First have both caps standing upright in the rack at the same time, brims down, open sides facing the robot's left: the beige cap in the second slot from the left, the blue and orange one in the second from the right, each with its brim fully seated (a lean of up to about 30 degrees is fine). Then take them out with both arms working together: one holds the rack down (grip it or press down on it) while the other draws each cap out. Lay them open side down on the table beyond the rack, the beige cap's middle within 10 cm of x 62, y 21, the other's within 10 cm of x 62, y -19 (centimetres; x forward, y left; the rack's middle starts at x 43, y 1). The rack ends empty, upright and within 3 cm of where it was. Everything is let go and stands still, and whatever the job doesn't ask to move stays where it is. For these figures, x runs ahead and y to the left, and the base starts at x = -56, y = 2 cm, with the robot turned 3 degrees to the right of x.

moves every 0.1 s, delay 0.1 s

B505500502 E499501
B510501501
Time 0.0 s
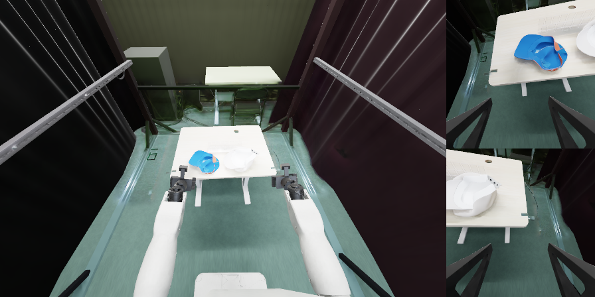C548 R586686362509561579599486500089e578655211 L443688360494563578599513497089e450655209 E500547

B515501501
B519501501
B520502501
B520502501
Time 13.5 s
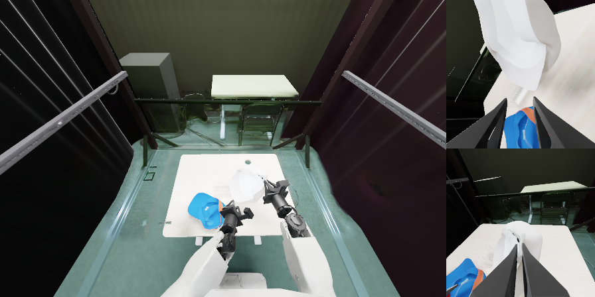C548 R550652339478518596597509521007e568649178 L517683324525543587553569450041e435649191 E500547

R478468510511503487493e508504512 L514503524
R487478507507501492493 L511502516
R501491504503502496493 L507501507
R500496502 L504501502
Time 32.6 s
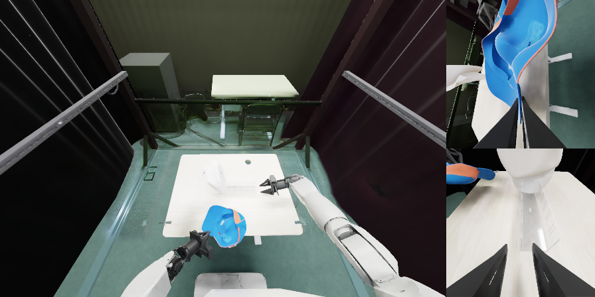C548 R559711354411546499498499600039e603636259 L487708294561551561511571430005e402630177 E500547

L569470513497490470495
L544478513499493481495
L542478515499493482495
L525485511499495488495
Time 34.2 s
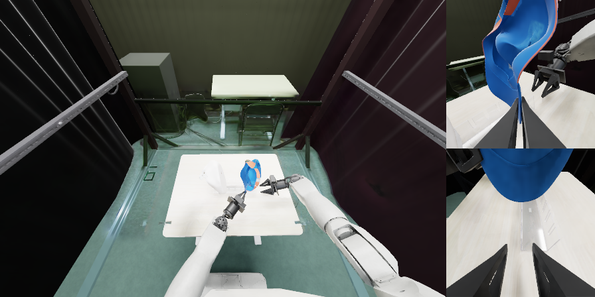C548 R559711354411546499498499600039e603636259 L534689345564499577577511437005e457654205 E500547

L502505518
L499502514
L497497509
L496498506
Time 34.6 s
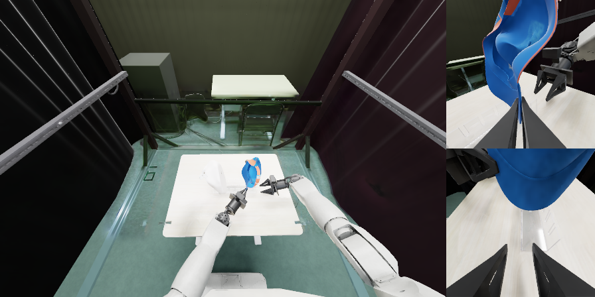C548 R559711354411546499498499600039e603636259 L536692348564499577577511437005e460654211 E500547

L496497505
L496497504
L497497503
L498498502
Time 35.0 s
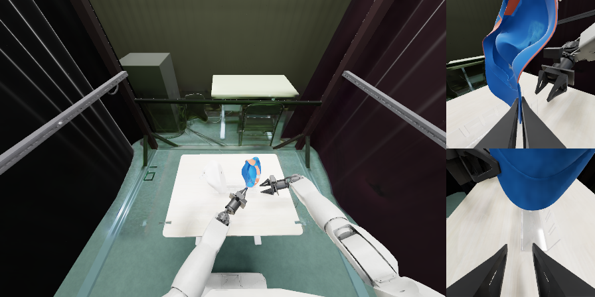C548 R559711354411546499498499600039e603636259 L535692348563499578577511437005e460654211 E500547

L499498502
L499499501
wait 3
L501502502501501500495
L501505503503501500495
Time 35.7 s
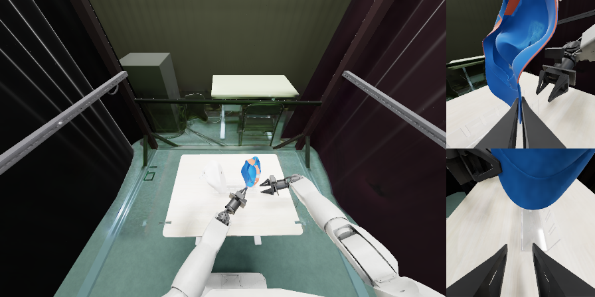C548 R559711354411546499498499600039e603636259 L535692349563498578578511438005e461654212 E500547

L502504503
L505504501
L507502499
L509502499
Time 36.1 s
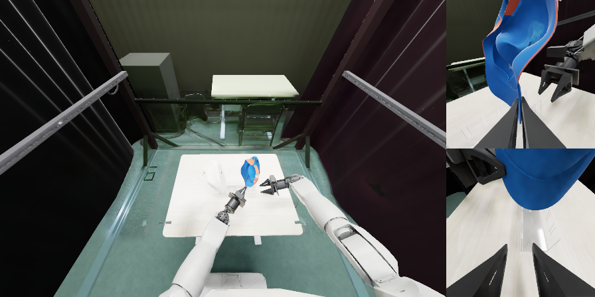C548 R559711354411546499498499600039e603636259 L535693350563497578578512438005e461654213 E500547

L509503498
L509503499
L509503499
L506503499
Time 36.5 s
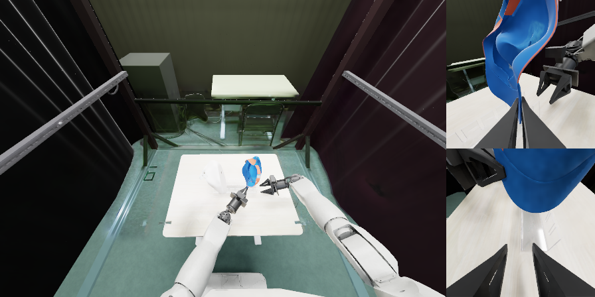C548 R559711354411546499498499600039e603636259 L537693350562496578578512438005e462654214 E500547

L502503498
L497503498
L495502498
L494502498
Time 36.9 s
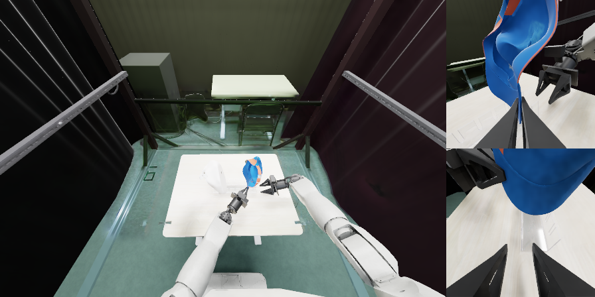C548 R559711354411546499498499600039e603636259 L538694350563496578578512438005e463654214 E500547

L493503498
L495506499
L497508500
L500510500
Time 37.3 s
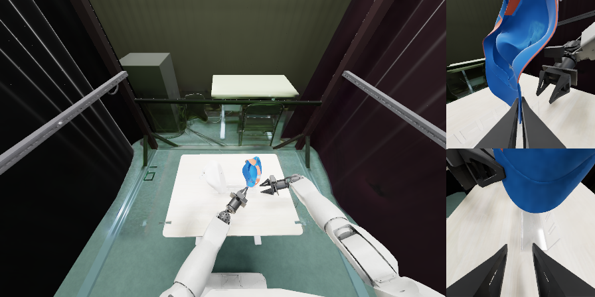C548 R559711354411546499498499600039e603636259 L536693350564495577577513437005e462654215 E500547

L501513499
L501514499
L500515498498500502495
L501515497
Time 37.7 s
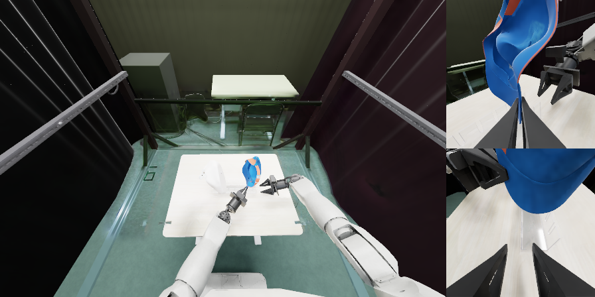C548 R559711354411546499498499600039e603636259 L537694351563493577577513438005e463654216 E500547

L500500500500500500495
L500500500
L501502498
L500503498
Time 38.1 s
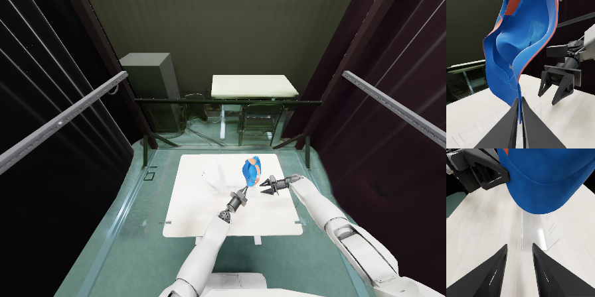C548 R559711354411546499498499600039e603636259 L537694352563494578578512438005e463654216 E500547

L500503498
L500497497
L500491498
L505488497
L509489496
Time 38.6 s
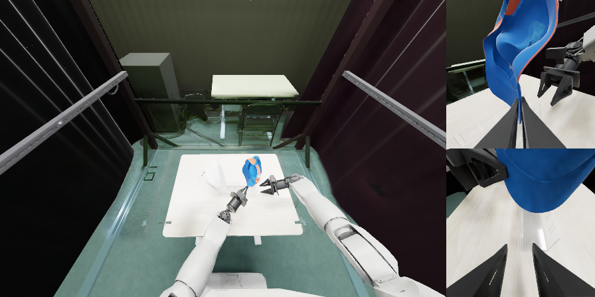C548 R559711354411546499498499600039e603636259 L537692351563494578578512438005e463654215 E500547

L514491494499501502495
L516492493498501502495
L515494493
L511495495
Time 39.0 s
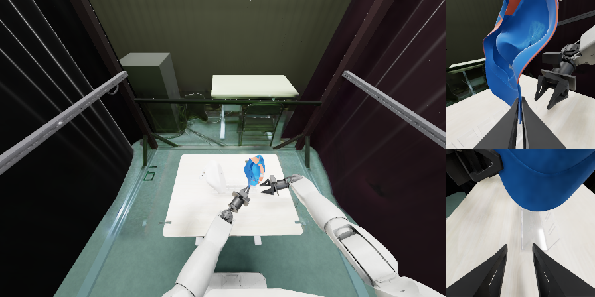C548 R559711354411546499498499600039e603636259 L541689349563497577577513437005e463654213 E500547

L502500498
L496503499
L494505499
L493506498
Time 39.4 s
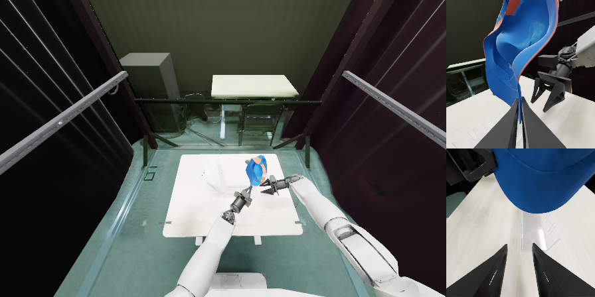C548 R559711354411546499498499600039e603636259 L542688349563496577577513437005e463654213 E500547

L495504499e492500501
L497502500e493500501
hold
hold
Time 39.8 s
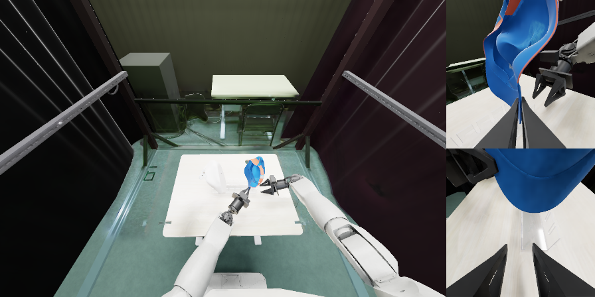C548 R559711354411546499498499600039e603636259 L539691348563497577577513437005e462654213 E500547

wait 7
L499503501
L499506502
L499505502
L498506502
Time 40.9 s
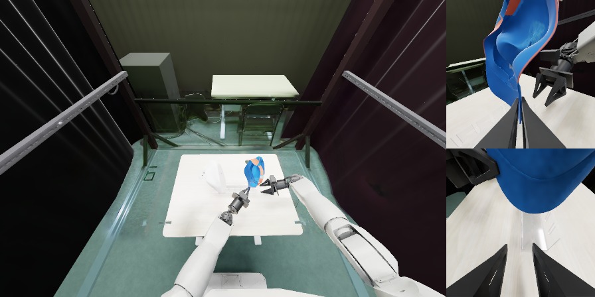C548 R559711354411546499498499600039e603636259 L539692349563497577577513437005e462654213 E500547

L497506502
L495504502
L493503502
L492504500
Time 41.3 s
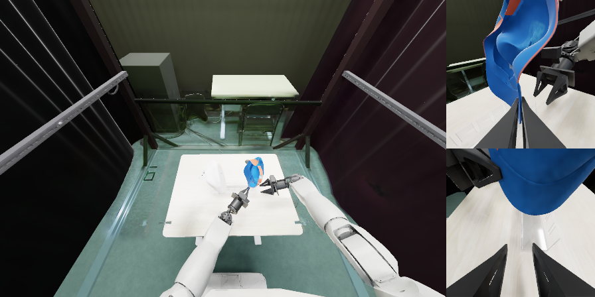C548 R559711354411546499498499600039e603636259 L539693349564497577577513437005e462654214 E500547

L492504500
L491504500
L491505500
L497505500
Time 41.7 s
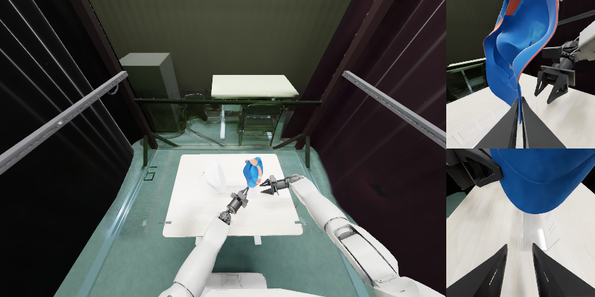C548 R559711354411546499498499600039e603636259 L537693349564496577577513437005e461654214 E500547

L502504500
L505503499
L506502500
L505500501
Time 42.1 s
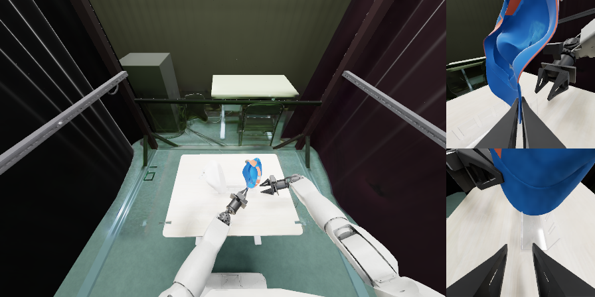C548 R559711354411546499498499600039e603636259 L537695349563497577577512437005e461654214 E500547

L504502500
L503504499
L502505499
L500507499
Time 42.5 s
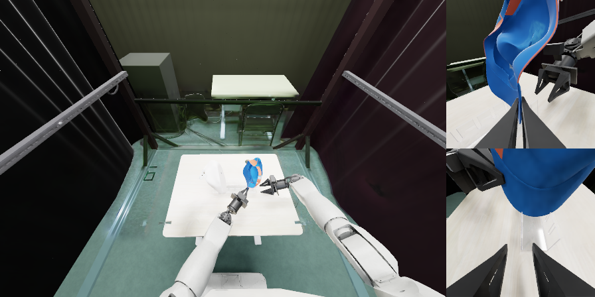C548 R559711354411546499498499600039e603636259 L538695350563497578577512438005e462654215 E500547

L499508499
L500508499
L500508499
L501507500
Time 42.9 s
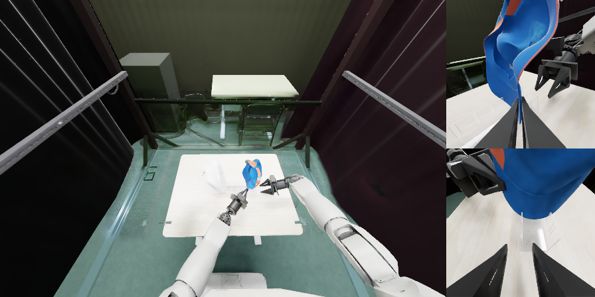C548 R559711354411546499498499600039e603636259 L537699349563497578577512438005e463654216 E500547

L501506500
L501507500
L501507499
L501507499
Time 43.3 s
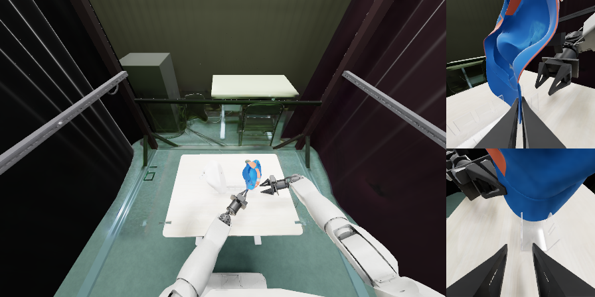C548 R559711354411546499498499600039e603636259 L537701350563497578577512438005e463654217 E500547

L501508499
L501507499
L501505499
L501503499
